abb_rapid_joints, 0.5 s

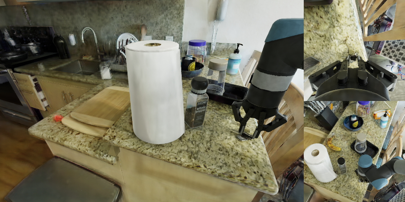R joints -169 -85 141 -145 -90 74, 325 199 31, -1 0 -100, -89 -46 1, 24. Camera 136 606 355, 78 -34 -52, -41 -91 -3
MoveAbsJ [-169.2,-85.0,140.7,-145.4,-89.7,73.6], vmax, fine, tool0;
g_MoveTo 24.2;

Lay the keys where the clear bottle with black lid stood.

MoveAbsJ [-169.1,-92.1,137.7,-135.5,-89.9,73.7], vmax, fine, tool0;
g_MoveTo 44.3;
